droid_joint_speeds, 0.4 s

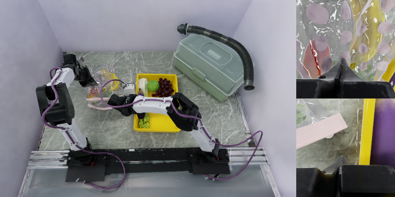R joints 66 127 96 -39 39 56, 275 94 39, 69 -2 -73, 2 -100 5, 0. L joints 10 103 73 -32 22 -20, 406 300 90, 49 -30 -82, 28 -83 47, 0. Camera -206 22 942, 51 -2 -86, -2 -100 1

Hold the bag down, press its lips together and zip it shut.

[-0.16, -0.29, -0.45, 0.26, -0.04, -0.17, 1.00, 0.00, 0.00, -0.01, 0.01, 0.00, 0.00, 1.00]
